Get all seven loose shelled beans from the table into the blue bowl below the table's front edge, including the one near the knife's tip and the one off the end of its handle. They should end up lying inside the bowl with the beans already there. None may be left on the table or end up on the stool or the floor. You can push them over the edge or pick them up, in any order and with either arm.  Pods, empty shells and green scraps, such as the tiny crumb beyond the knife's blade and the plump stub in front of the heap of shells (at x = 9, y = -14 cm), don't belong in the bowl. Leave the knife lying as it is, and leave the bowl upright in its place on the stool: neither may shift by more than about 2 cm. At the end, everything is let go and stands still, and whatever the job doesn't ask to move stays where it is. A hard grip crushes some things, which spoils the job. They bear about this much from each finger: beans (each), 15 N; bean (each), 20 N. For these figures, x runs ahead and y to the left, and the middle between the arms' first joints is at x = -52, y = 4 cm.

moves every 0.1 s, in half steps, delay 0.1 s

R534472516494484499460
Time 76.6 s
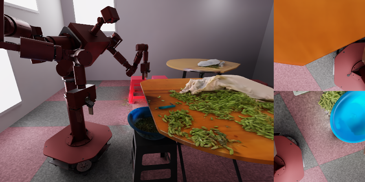C520 R438594409501600497463497407074e394499364 L521596600498600499461498408074e493577636

R575442530490470497460
R586434537487466496460
R584434537487464496463
R584434537488464498486
R586434537488466498500e576456554
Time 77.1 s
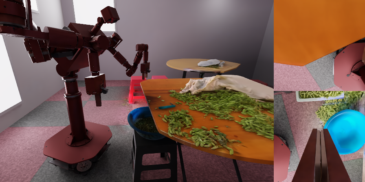C520 R458578419505599487494487401000e411493370 L521596600498600499461498408074e493577636

R549462522492482497500e541470533
R513488504
R504498497
R504498499
R504498499
R504498497
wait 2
R514498502500498498500e506504503
R553496507499492492500e524512511
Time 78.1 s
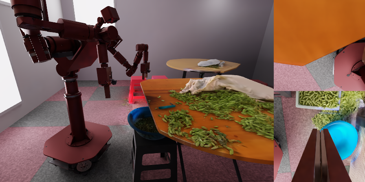C520 R466573422509598483502483401000e422489378 L521596600498600499461498408074e493577636

R601490517496484484500e546522526
R637486528491478479500e566532542
R661484541491476477500e580546556
R672484552491476479500e586558571
R665490559489480481500e586568583
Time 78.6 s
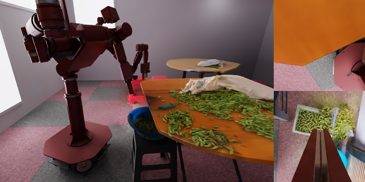C520 R504568430531593480518474405000e436499390 L521596600498600499461498408074e493577636

R648504563490484487500e579576596
R623522562491486495500e568580604
R592544556492488503500e554580606
R559564553494490513500e541576608
R527578551494492519500e528568605
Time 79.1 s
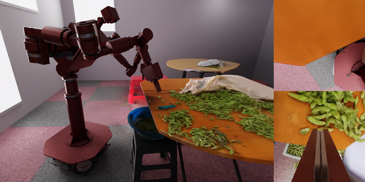C520 R535576445535591477530465411000e453518415 L521596600498600499461498408074e493577636

R500584546495494523500e516556593
R483578541497494523500e509544580
R480560533498494518500e504532558
R485538520498496512500e501518536
R493514509e500506514
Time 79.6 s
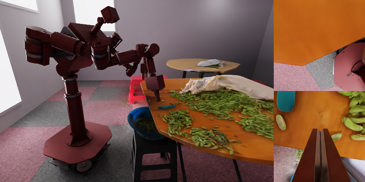C520 R533594454520595475541469414000e457530434 L521596600498600499461498408074e493577636

hold
hold
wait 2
R504514501502506500500e499506510
R509548505502516500500e499516534
R503574508500522500500e499522551
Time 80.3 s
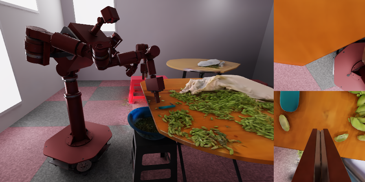C520 R534598454519595474536469412000e457531438 L521596600498600499461498408074e493577636

R495564511500518500500e497518541
R495528507500506500500e498508518
R498504502
hold
hold
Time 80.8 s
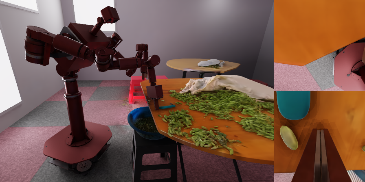C520 R533607456516595473529469410000e456534444 L521596600498600499461498408074e493577636

hold
R500502500
R500504500
R500504500
R500504500
R500506500
R500506500
R500506500
R500504500
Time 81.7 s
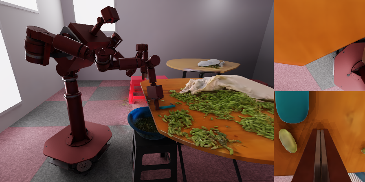C520 R533608455517595473529469409000e456534444 L521596600498600499461498408074e493577636

R500504500
R500506500
R500506500
R500504502
R500500500
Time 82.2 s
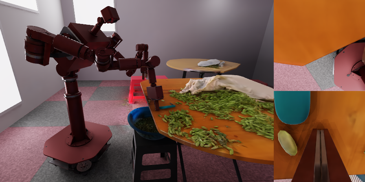C520 R533608455517595473529469410000e456535444 L521596600498600499461498408074e493577636

R500500500
hold
R498500502
R498498500
hold
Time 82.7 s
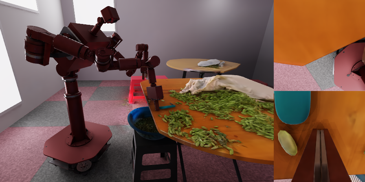C520 R533608455517595473529469410000e456535444 L521596600498600499461498408074e493577636

hold
hold
hold
R500502500
R500504500
R500504500
R500500500
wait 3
R499500504511500505500
R495498509523502507500
R492498519517502504500
R493500523
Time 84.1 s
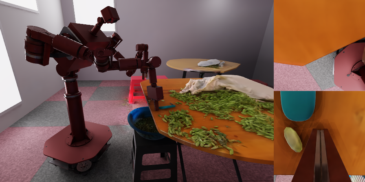C520 R532609456514597482529479407000e456535442 L521596600498600499461498408074e493577636

R491500525
R492500527
R492502527
R492500527
R492500529
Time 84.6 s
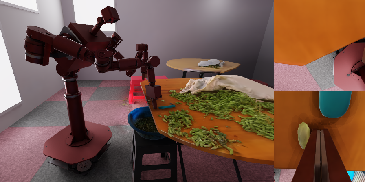C520 R530609463514597482529479407000e456536444 L521596600498600499461498408074e493577636

R493500525
R493500525
R492500527
R492500527
R492500527
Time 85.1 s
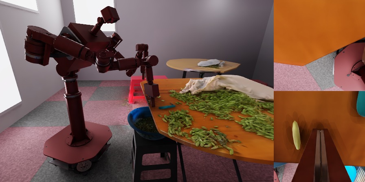C520 R528609470514597482529479407000e455537447 L521596600498600499461498408074e493577636

R500500500
R500500500
R499500504
hold
hold
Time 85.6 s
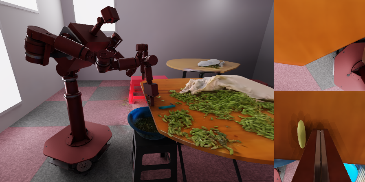C520 R527608472513598483530480407000e455537448 L521596600498600499461498408074e493577636

hold
R499498504
R497498510
R496500515
R494500517
R496500519498486500500
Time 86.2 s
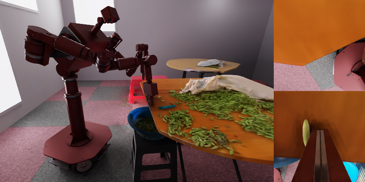C520 R526608475513598483529480407000e455537449 L521596600498600499461498408074e493577636

R496500519498470500500
R496500519500466500500
R496502517500468500500
R494500515500470500500
R492500515500470500500
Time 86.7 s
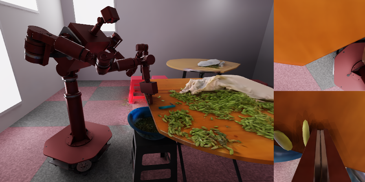C520 R525608480518597487556479420000e454540447 L521596600498600499461498408074e493577636

R492502513500472500500
R491502511500476500500
R488500514500488500500
R482500518
R481500521
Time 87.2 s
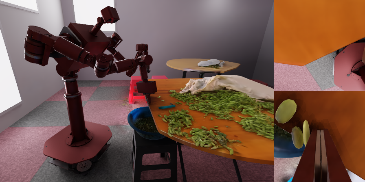C520 R522608484520597490568479430000e453543445 L521596600498600499461498408074e493577636

R482500518
R484500516
R486500514
R489458511
R491416509
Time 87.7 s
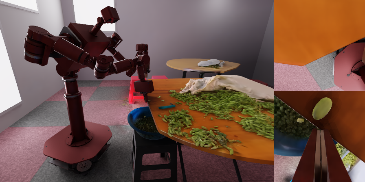C520 R517606488519598489569479430000e453544445 L521596600498600499461498408074e493577636

R497446504e513468492
R500488500e505486493
hold
hold
hold
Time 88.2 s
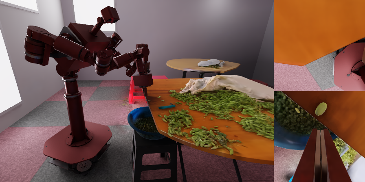C520 R517597489520597490569479431000e454539445 L521596600498600499461498408074e493577636

R504502501500498500500e500498500
R510508503500488502500e502496502
R517514506501474504500e502492502
R523520507502468502500e504490499
R529522504502464500500e504488499
R532522500500462500500e504486503
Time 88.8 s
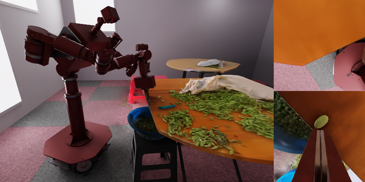C520 R522603490520598496584481450000e455538445 L521596600498600499461498408074e493577636

R534520499500464500500e505484505
R530516498500470498500e504486503
R524510497502478498500e502490502
R516506498500486498500e502494500
R506502499e500498502
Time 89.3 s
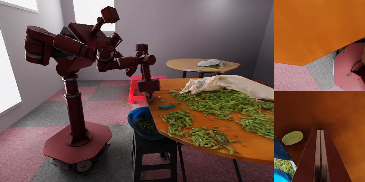C520 R529607489522598501594479472000e456535445 L521596600498600499461498408074e493577636

hold
hold
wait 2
R501510504500492500500
R503520504500484500500
R491512505502492500500
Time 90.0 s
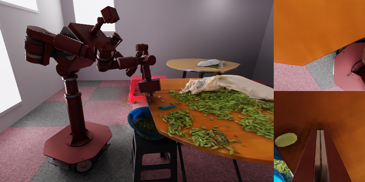C520 R530608489523597502595478479000e456535445 L521596600498600499461498408074e493577636

R477502507
R473500506
R472502504
R472502504
R474500505
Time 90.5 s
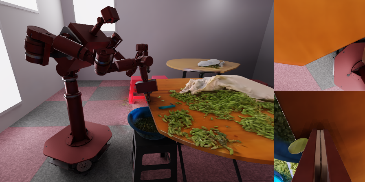C520 R523608492523597503595478479000e454539441 L521596600498600499461498408074e493577636

R478500505
R486502502
R490460501
R488416504
R494444501
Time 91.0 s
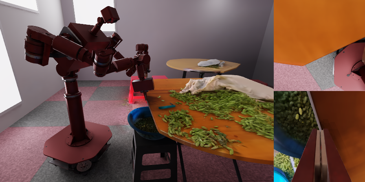C520 R518600493522598503596479479000e454539438 L521596600498600499461498408074e493577636

R500488498
hold
hold
hold
R472472471500516502540 L513472464501516496460
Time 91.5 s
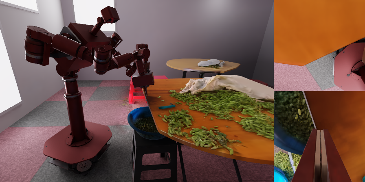C520 R518598493523597503595478479000e455536434 L521596600498600499461498408074e496575634

R446444445503532504540 L526444426505532491460
R441436433503536504540 L531432413505536489460
R440436431503536504534 L531432415505536489462e573420454
R441436433503536504516 L531434417505536491484e570410464
R441438433502536502500 L531432417505536489500
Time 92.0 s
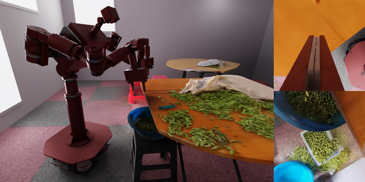C520 R502582476518598498583483447074e452534421 L528580579506600503434506425000e509561621

R439438435504536501500 L531432415505536489500
R439436433504536503500 L531432415507536489500e542406448
R467464462500518502500 L518460453503518494500e525440478
R495492491 L505488491
hold
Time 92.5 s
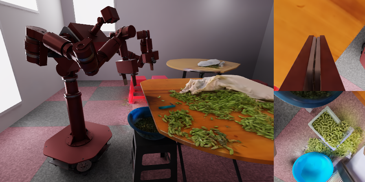C520 R491570464517598496569485430074e450531411 L534567563514599504419514443000e518544610

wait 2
L501504490500502502500e499498494
L501518462501510504500e500494482
L501532429501520504500e498488466
L501548405503528506500e494484452
L505562388503532504500e492480441
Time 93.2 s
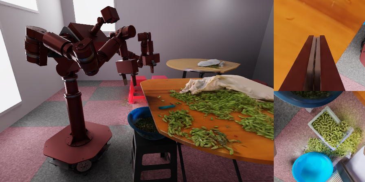C520 R491570464517598496570485430074e450531411 L534575549510599503412511455000e517542604

L515570383502532500500e487478435
L525572386503534494500e483474432
L537568396502534488500e481474432
L548558409502530484500e477476436
L554546424504528481500e476478441
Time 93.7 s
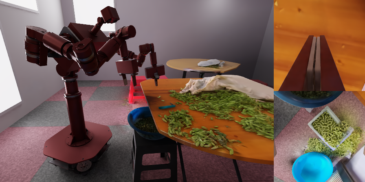C520 R491570464517598496570485430074e450531411 L543593520519598501403519485000e513537588

L553530441504524481500e477482451
L543518458502518484500e483488466
L527508476501510490500e489492481
L509502491e497498492
hold
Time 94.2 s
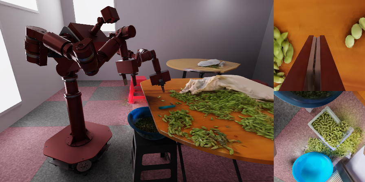C520 R491570464517598496570485430074e450531411 L552598511530595500405530499000e509534579

hold
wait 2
L499518506500492500500e496512501
L496554519500478500500e488536500
L495562523500476500500e484540500
L495532511500488500500e492520501
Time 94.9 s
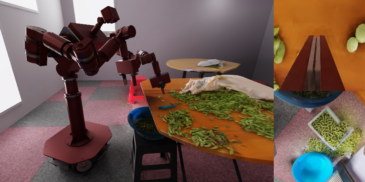C520 R491570464517598496570485430074e450531411 L552606514531595504406531487000e507537579

L498508502
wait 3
L500502500
L500504500
L500504500
L500504500
